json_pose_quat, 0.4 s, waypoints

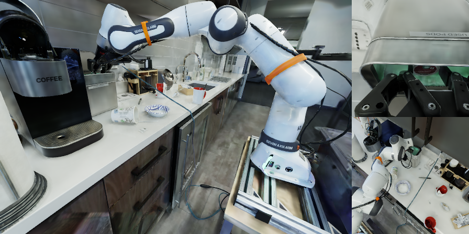R 865 210 200, 52 6 -85, -13 99 -1, 49. Camera 103 649 334, 46 -79 -41, -84 -53 7
{"arm": {"position": [0.865, 0.210, 0.200], "rotation": [0.273, -0.063, 0.960, 0.014], "gripper": 0.049}}

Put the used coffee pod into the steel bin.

{"arm": {"position": [0.890, 0.218, 0.161], "rotation": [0.271, -0.063, 0.960, 0.018], "gripper": 0.014}}
